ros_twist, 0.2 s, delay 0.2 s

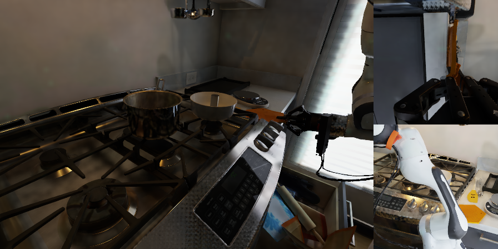R 548 -332 12, 92 35 -20, 19 6 98, 10. Camera 158 402 324, 75 -49 -45, -52 -85 4

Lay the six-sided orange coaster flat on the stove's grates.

twist: {linear: {x: 0.034, y: 0.023, z: 0.206}, angular: {x: -0.29, y: 0.53, z: 0.19}}
gripper: {position: 0.000}
